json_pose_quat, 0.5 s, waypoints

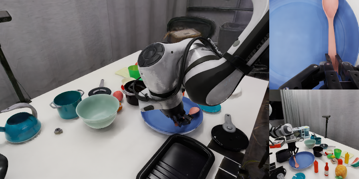R 498 112 47, -6 -46 -89, -100 8 3, 13. Camera 295 572 492, 57 -63 -53, -76 -65 -4
{"arm": {"position": [0.498, 0.112, 0.047], "rotation": [0.182, 0.663, -0.711, 0.151], "gripper": 0.013}}

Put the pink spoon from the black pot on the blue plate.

{"arm": {"position": [0.504, 0.120, 0.042], "rotation": [0.173, 0.661, -0.714, 0.156], "gripper": 0.000}}
